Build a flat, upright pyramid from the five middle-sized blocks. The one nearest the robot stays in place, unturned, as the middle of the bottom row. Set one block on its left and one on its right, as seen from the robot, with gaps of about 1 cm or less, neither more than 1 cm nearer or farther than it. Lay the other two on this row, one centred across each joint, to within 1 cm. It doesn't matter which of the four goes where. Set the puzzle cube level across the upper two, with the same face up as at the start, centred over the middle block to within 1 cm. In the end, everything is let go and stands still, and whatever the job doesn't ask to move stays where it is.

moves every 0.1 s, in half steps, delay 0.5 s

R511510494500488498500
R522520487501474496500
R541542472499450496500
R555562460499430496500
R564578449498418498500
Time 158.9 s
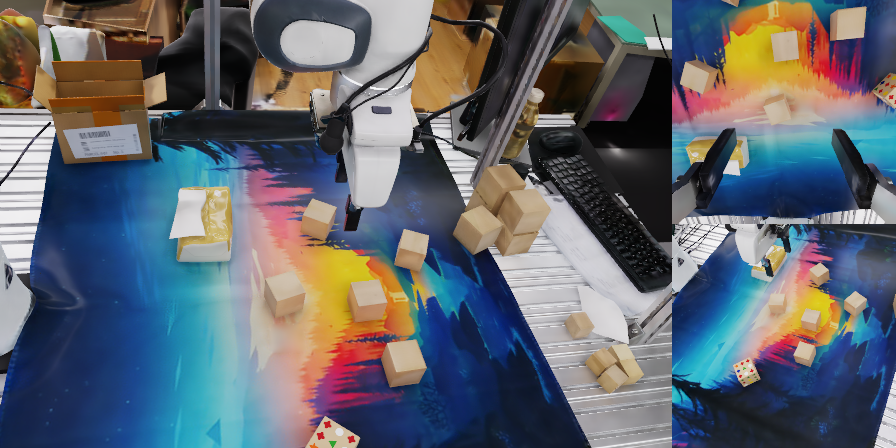C546 R523631388499600500513500401081e411528372

R571584444498412500500
R575584444498410500500
R578580449498408500500
R580580451500408500500
R580580453500408500500
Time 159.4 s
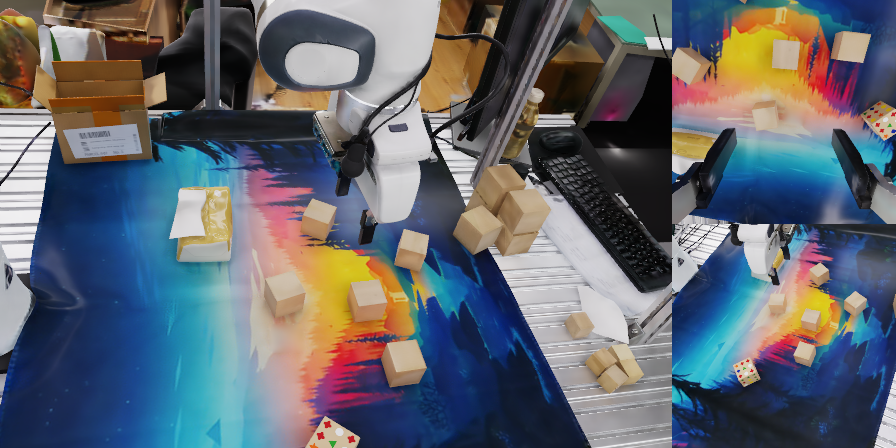C546 R527638384501600500543499410081e417529372

R579580455502408500500
R579584457502408500500
R575582461504414501500
R572582464504418501500
R561570473504434501500
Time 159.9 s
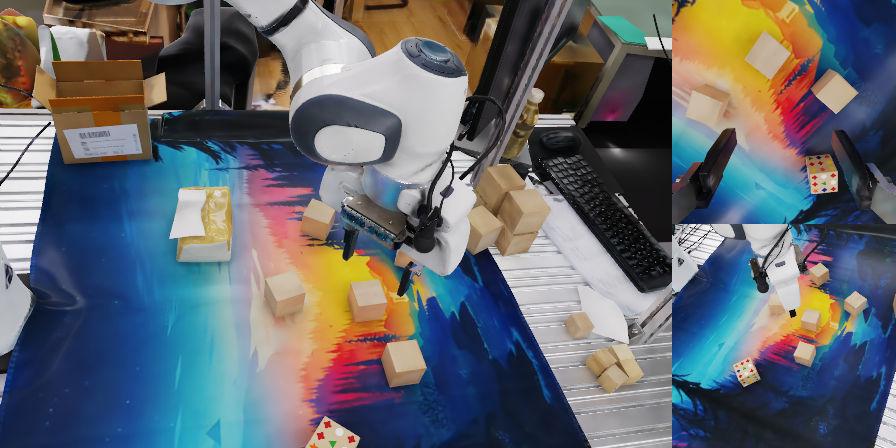C546 R538653373501600498587498450081e432535372

R550560479504446501500
R536544489502462500500
R527534494502474500500
R521518497500484498500
R516506498500490498500
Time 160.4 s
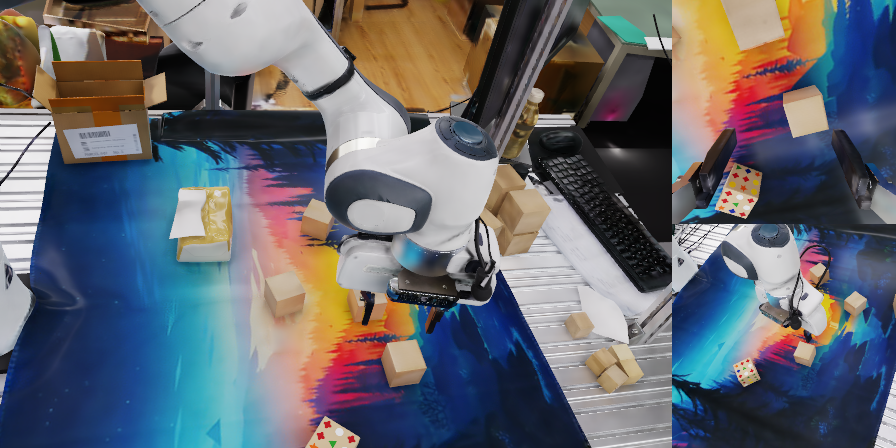C546 R548669364500600499600500503081e446543369

R514500498500494498500
R512496498
R512496498
R510498498
R509498497
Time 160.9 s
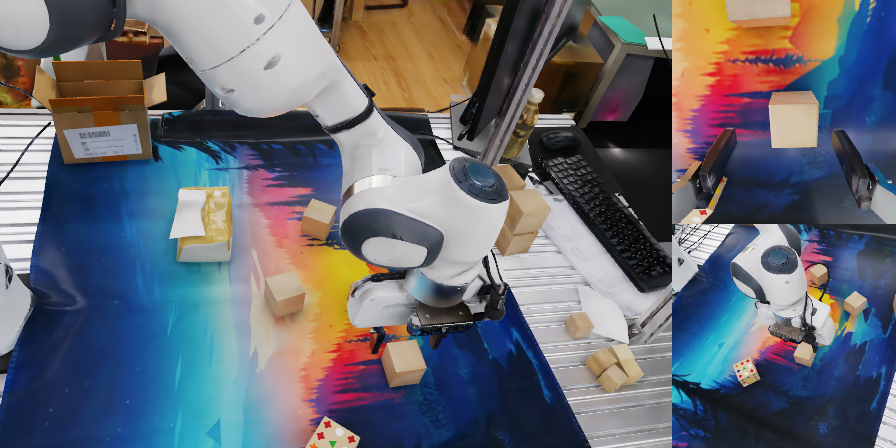C546 R551676363499600500598501519081e453548367

R507502497
R504502499
hold
hold
hold
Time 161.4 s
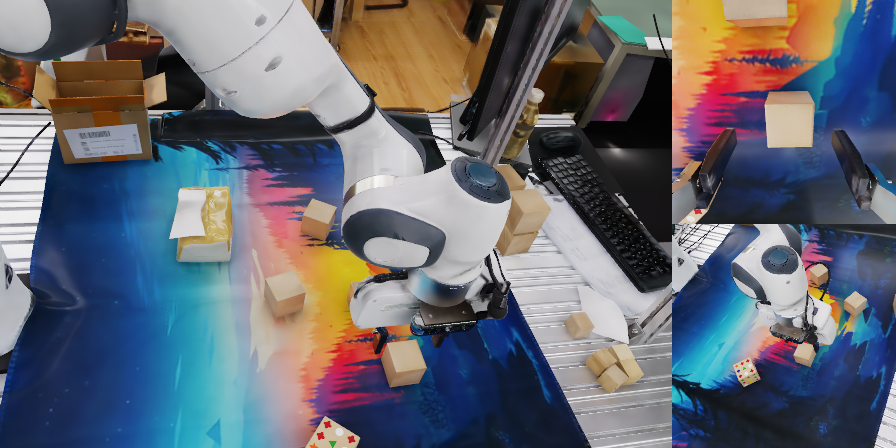C546 R552675363500600500598500520081e453549366

hold
hold
R502520498
R506544499500500498500
R508566499
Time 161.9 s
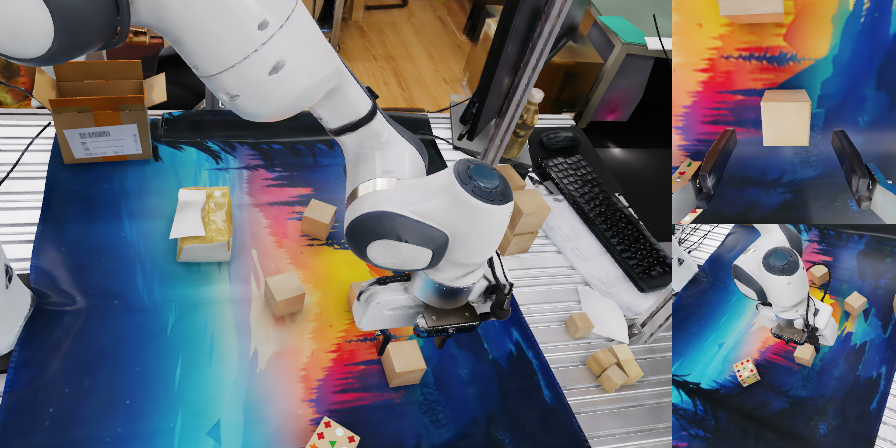C546 R553676362500600500598500521081e455550366

R514582498499500496500
R512574498
R512560498
R510534499501502496460
R508512499501502496460
R506500499501502496460
R504496499500502498460
R502496498500502498460
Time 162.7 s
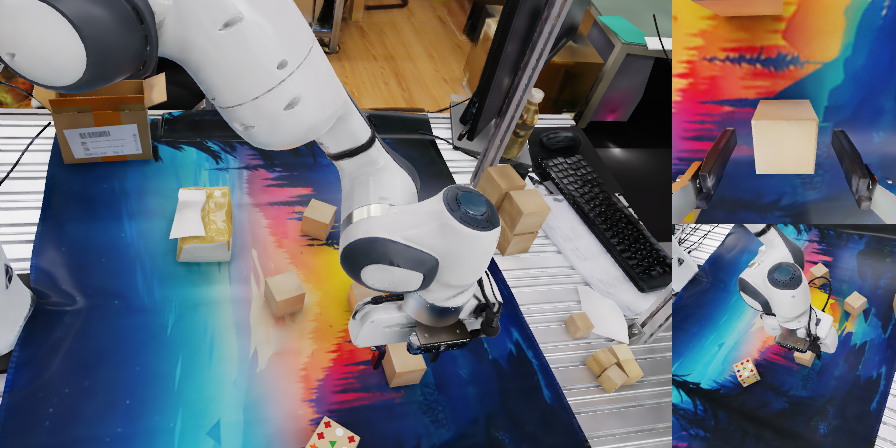C546 R553688362500600500598500522081e459554366

R502496498500502498460
R481472503500500500490
R458448508499496504490
R404428520499488504490
R350414532499480506490
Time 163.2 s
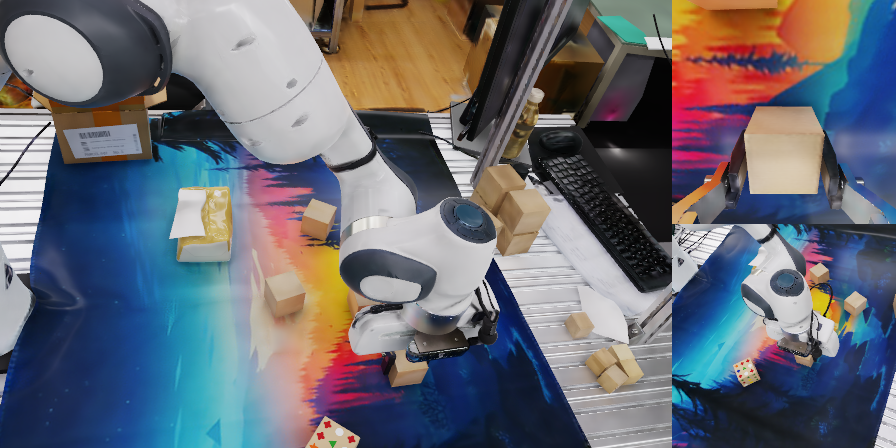C546 R554691362501600500598499522048e460556365

R308424540499472506490
R285438545500468502490
R296466542498470498490
R312490539499474496490
R352510531498480498490
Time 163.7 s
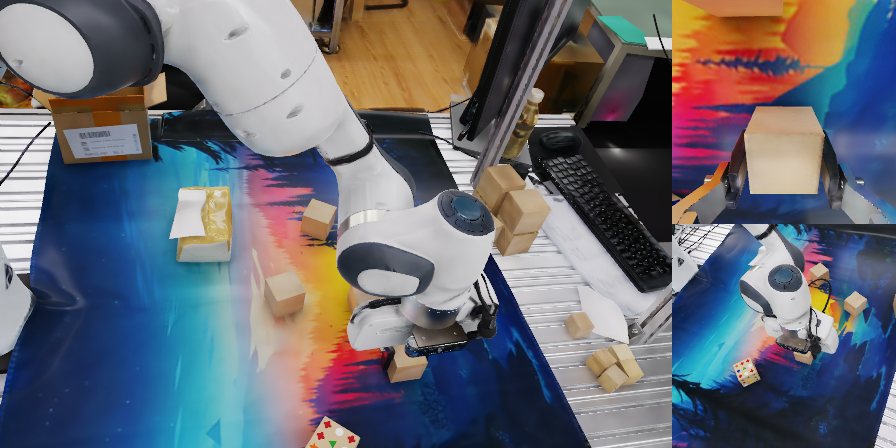C546 R551687364501600500597499524048e457553366

R388520522498486498490
R425520513498490500490
R450516507498494500490
R469506502
R480498501
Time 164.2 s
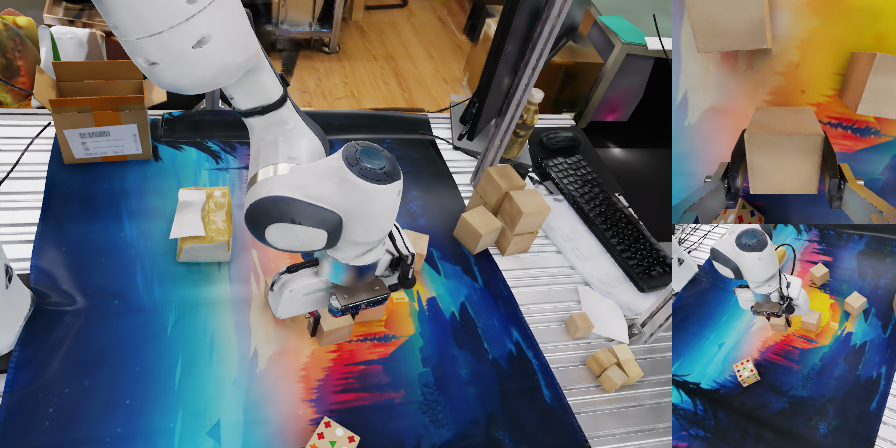C546 R518682374500600501591500541048e440539368

R484496500
R486494500
R486496500
R486496500
R486494500
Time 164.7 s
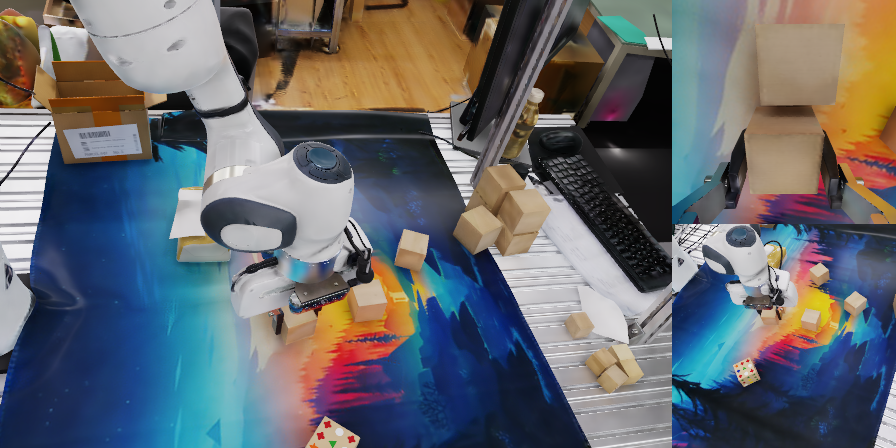C546 R510686376500600500589500545048e437537369

R488494500
R492490499
R496490497
R499490496
R499494496
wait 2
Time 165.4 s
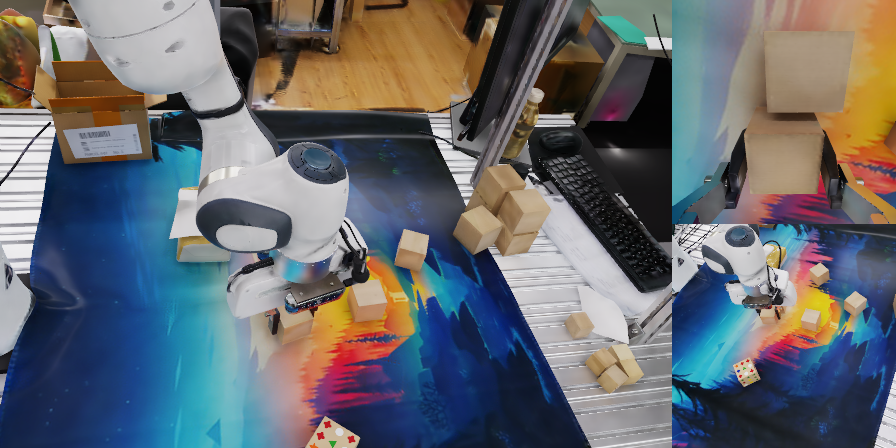C546 R509687376500600500589500545048e437537369

hold
hold
hold
hold
hold
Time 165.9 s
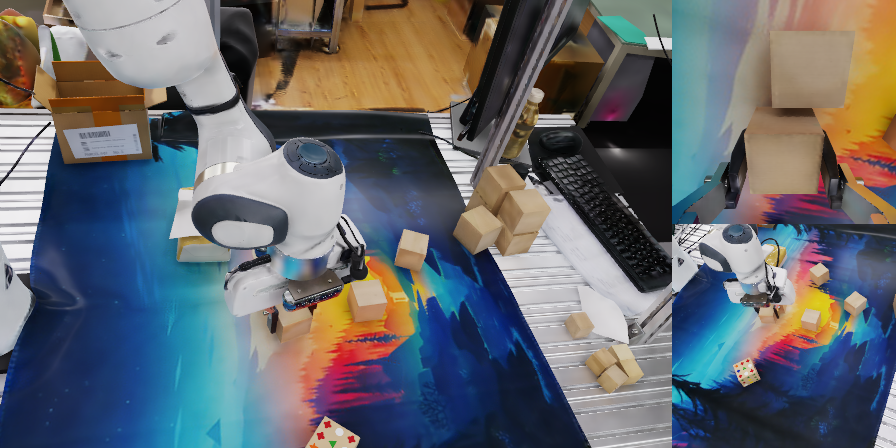C546 R508685375501600500589500545048e435536370

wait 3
R503510507
R507516509
R506524511
R506532513
R507534509
R509534505
R514528504
R516522502
R516518502
R518516503
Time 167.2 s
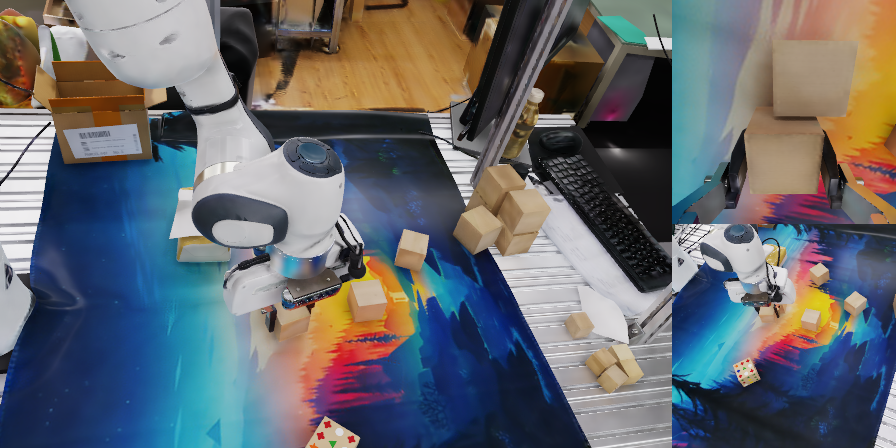C546 R507687377499600499589501546048e436536370

R518514503
R516514504
R510512503
R506508501
hold
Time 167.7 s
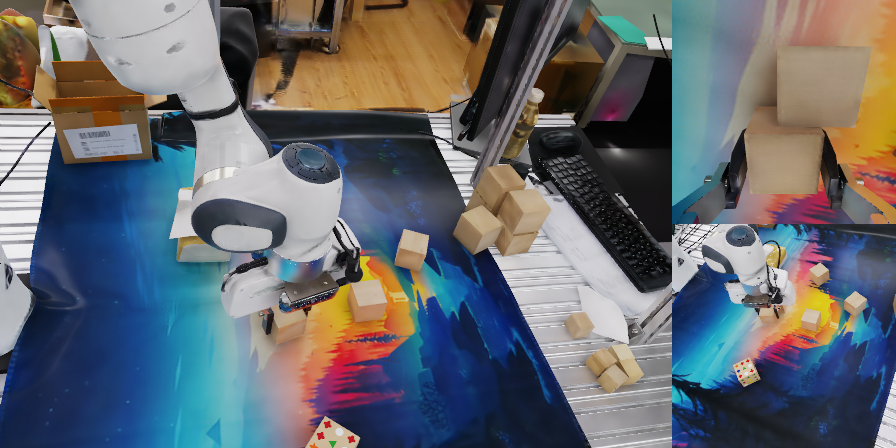C546 R507689377499600499589501546048e438537370

hold
hold
R496498499
R496498499
R496498499
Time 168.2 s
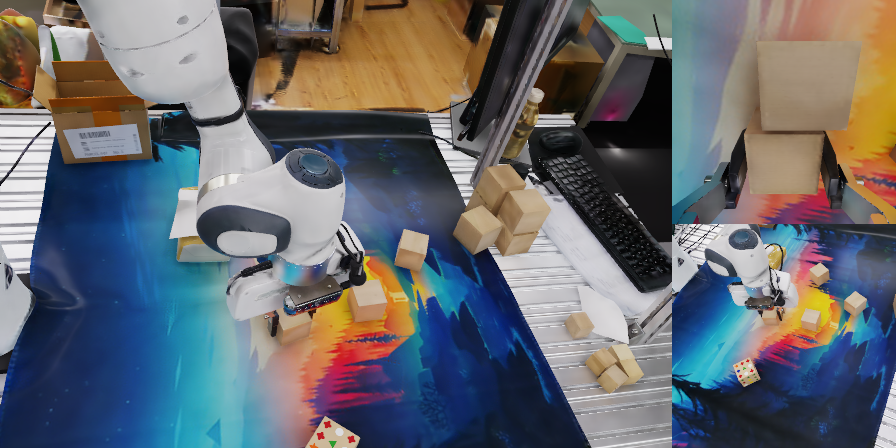C546 R509691377500600500589500545048e440539370

R496498499
R496498499
R496498499
R496498499
R496496499500498500533
R496496499500498500533
R492470499500498502527
R486444500499498504506
R486398500
R488360502
R520354527502484500500
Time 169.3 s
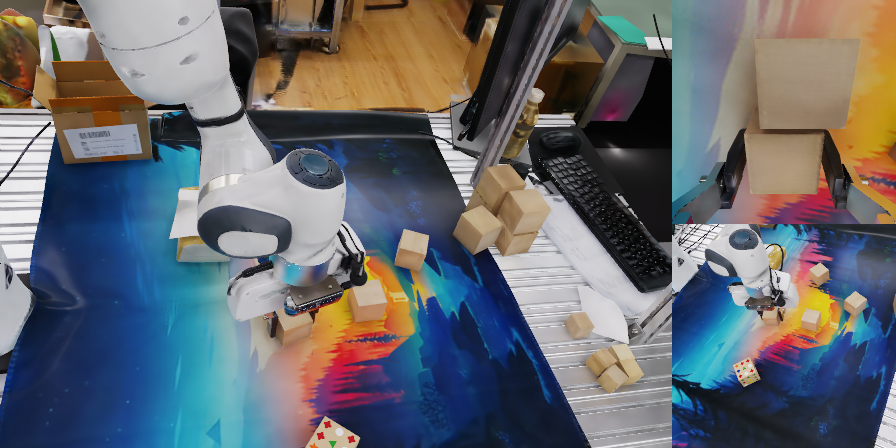C546 R509691377500600500589500545074e439538370

R549364552504472499500
R589404582506456499500
R620444605506446501500
R640484618508440503500
R651512624505436505500
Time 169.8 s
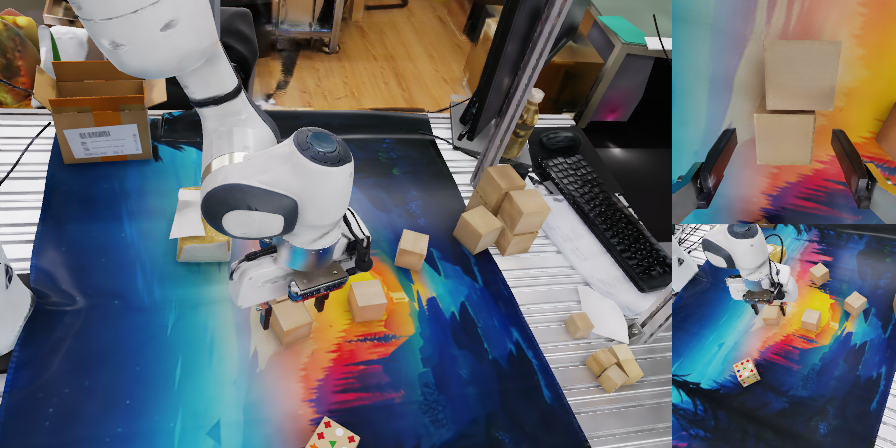C546 R510678377499600497588502547080e433535371

R658538623505436507500
R660552619503436507500
R657560614503438507500
R652560609503440507500
R624556591501450506500
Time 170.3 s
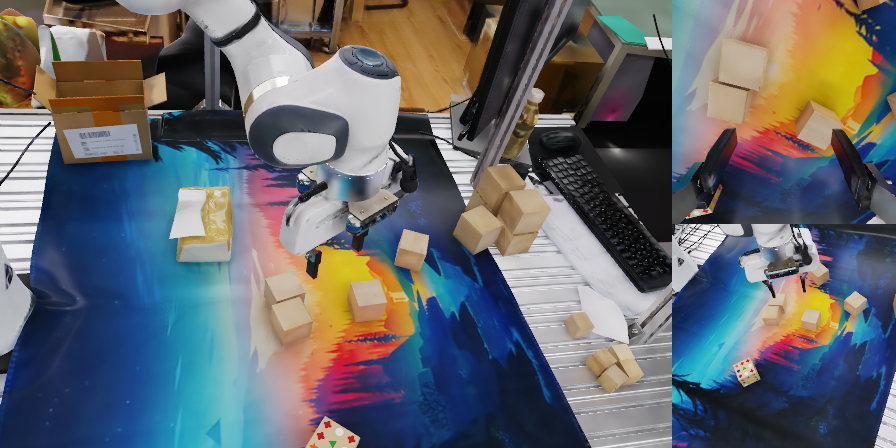C546 R528662394504600498569499573080e432535374

R600550574501458506500
R570542549501470506500
R550534534503478507500
R532520519503486507500
R521510511501492504500
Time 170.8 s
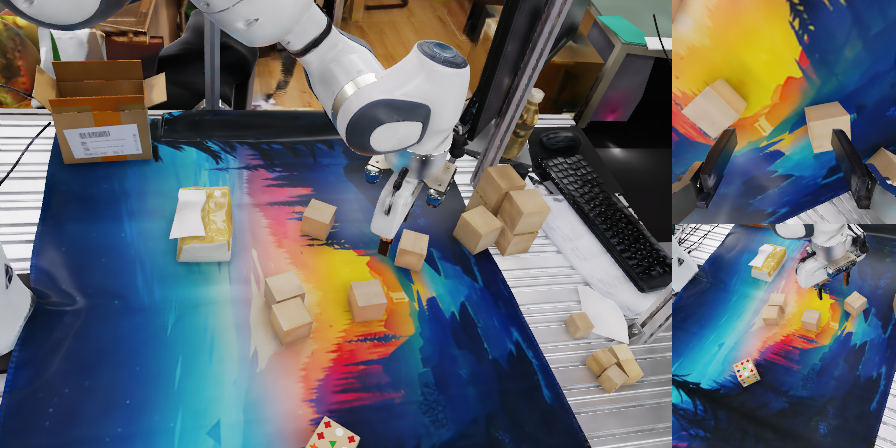C546 R552670414503600499537500593080e453549377

R513502508501494504500
R509500509501496504500
R507500509501496504500
R505502509501496504500
R505504507
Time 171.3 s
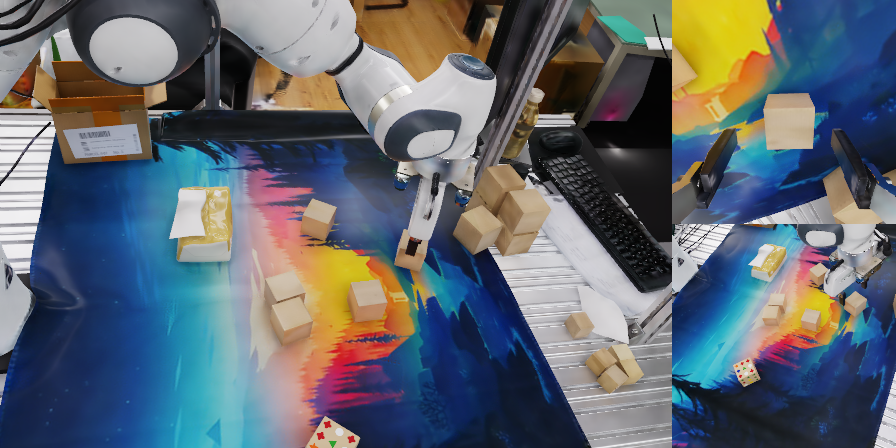C546 R561676420502600499525500597080e462559380

R505504505
R504504503
hold
hold
hold
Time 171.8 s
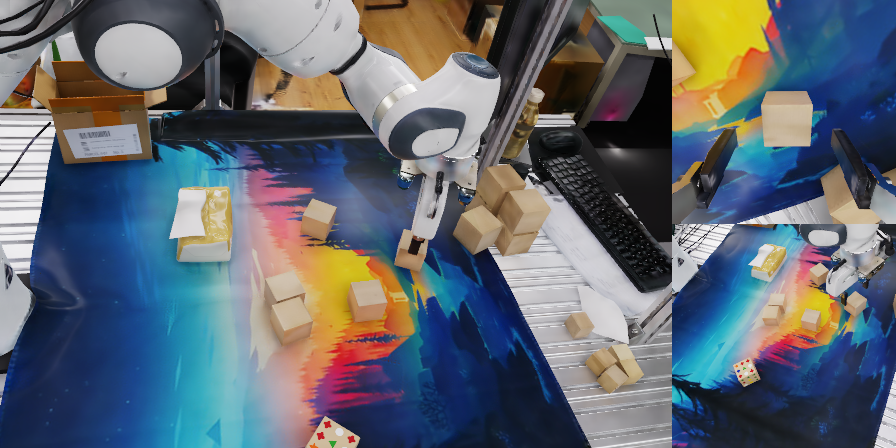C546 R561676420501600499524501597080e463560380

R498496500
R498498498
R498498498
R496498497
R496498499
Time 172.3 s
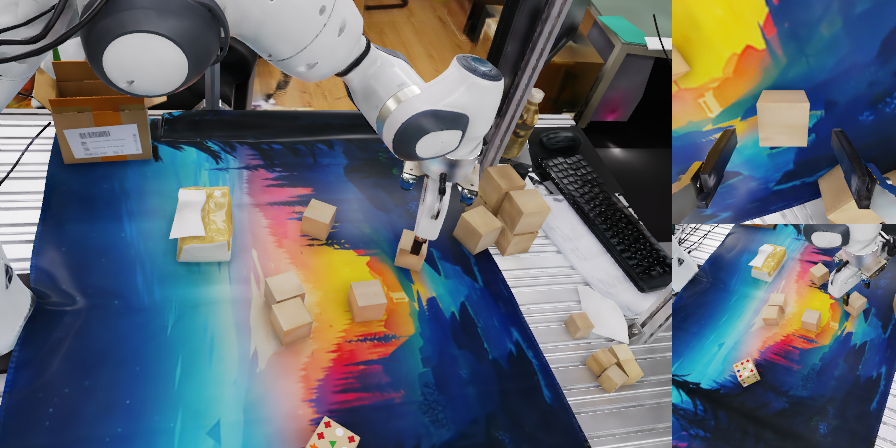C546 R562677421500600499523501597080e464562380

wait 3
R500518500
R502538500502500498500
R506560501
R510578503503500494500
R512574502501500494500
R512564500
R512540498499500494460
R516520498499498494460
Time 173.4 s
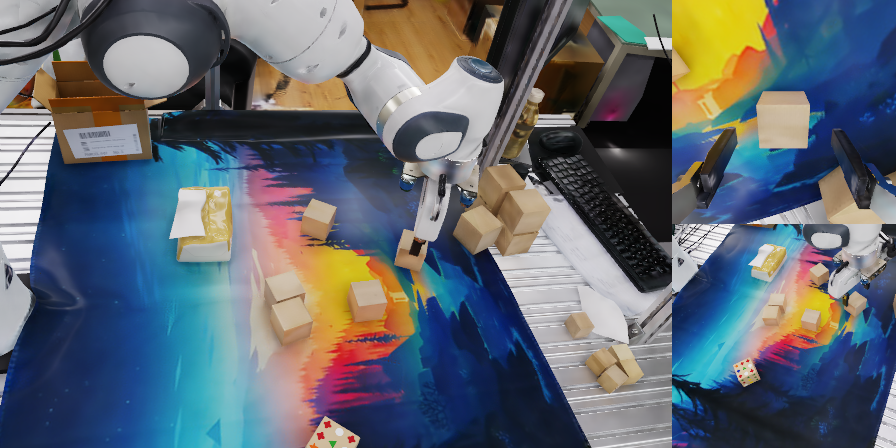C546 R562679421499600500523500597080e465563380

R516506498497498493460
R516504498497498493460
R516504498497500493460
R516504498497500493460
R495482495496504497490
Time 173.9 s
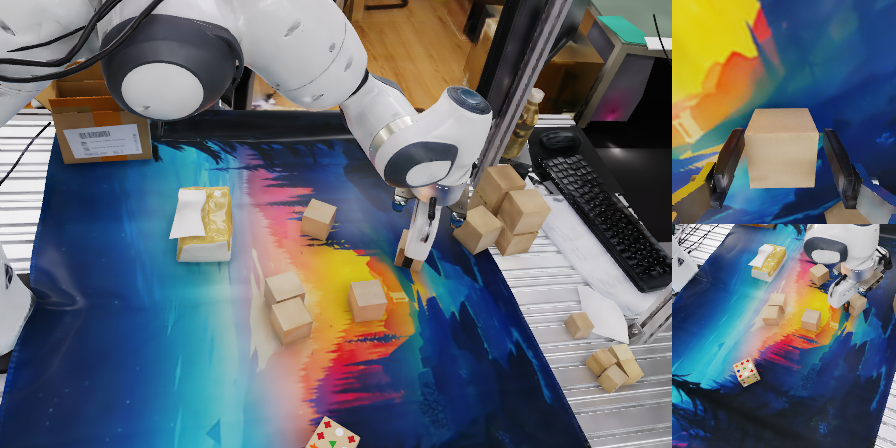C546 R561689421499600502524498597049e467567380

R473460492496510501490
R425436487495526503490
R380412478495540505490
R338402472497552506490
R313400466499560504490
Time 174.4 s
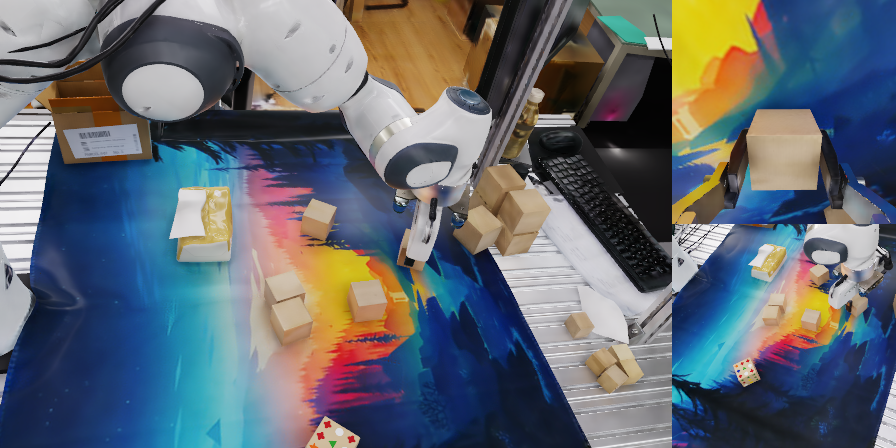C546 R562689421501600501523498597049e467566380

R302414460500566502490
R296428456500568500490
R297446452502570500490
R301458450502572498490
R316482448503570496490
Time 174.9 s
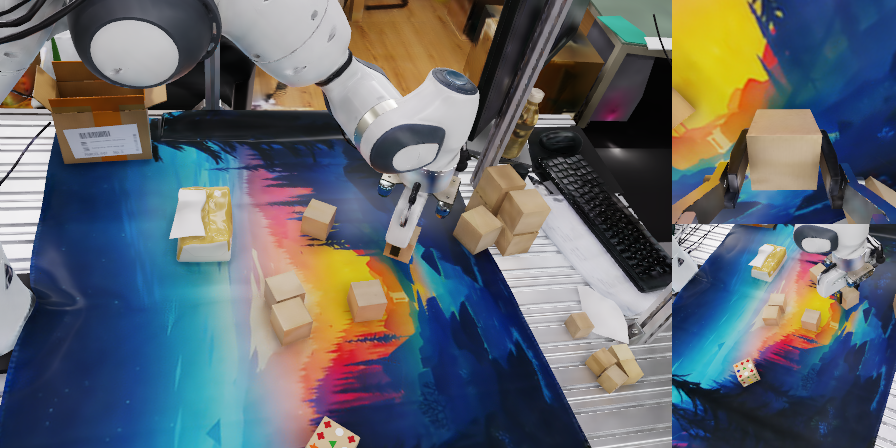C546 R550679420500600499543501590049e458555379

R330502448503568494490
R372532453503554494490
R411556456505538497490
R449560464504524499490
R472556470502516500490
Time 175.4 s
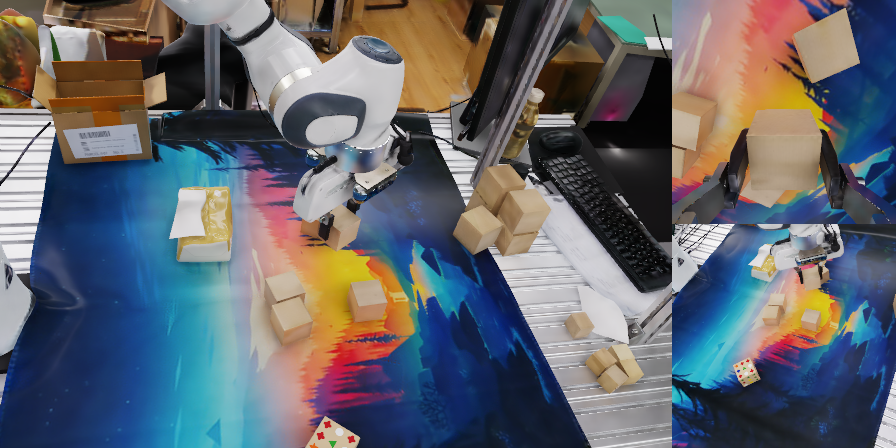C546 R519672413499600499575501566049e437538378

R485548478502512502490
R490540486500508502490
R491528491500506502490
R495516495500506500490
R496506497
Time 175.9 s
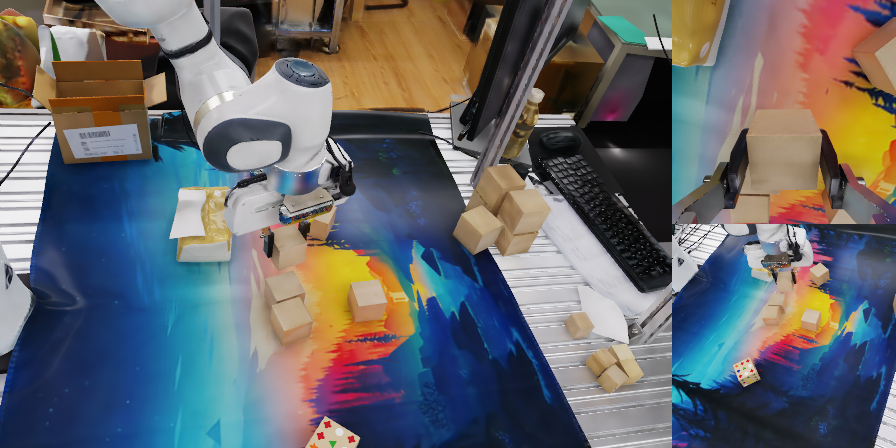C546 R503680406501600500587499549049e430534377

R496502497
R496502497
R496502497
R496502497
R494502497
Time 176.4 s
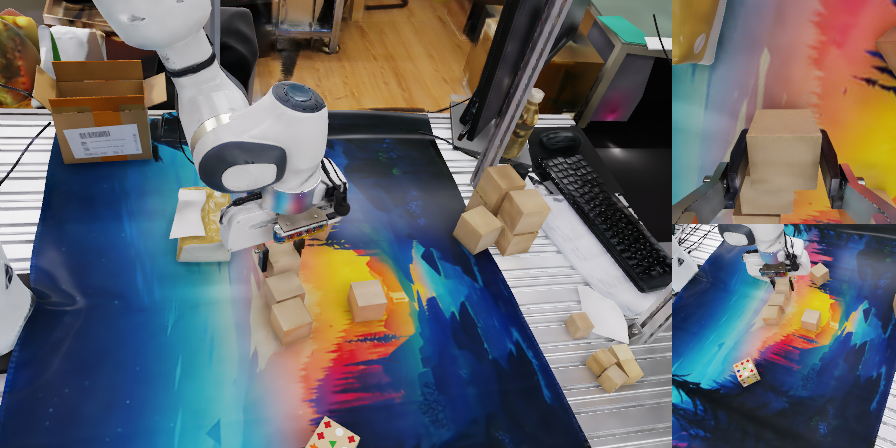C546 R503685404500600500588500547049e434536377

R494502499
R494502499
R496500499
hold
hold
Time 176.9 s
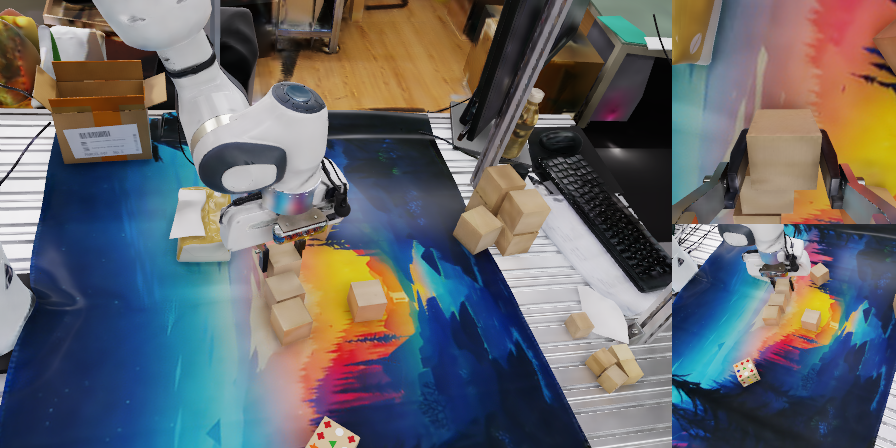C546 R503685404500600500589499545049e434536377

hold
hold
R502504500
R504510499
R504514499
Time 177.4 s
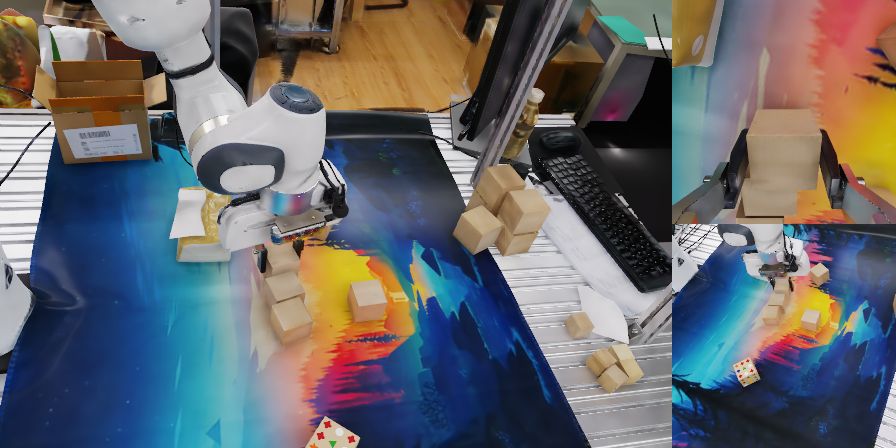C546 R502685404500600500589500545049e434536377

R504520499
R502522500
R500520502
R500516502
R502510502
R504506503
R504504503
R504502503
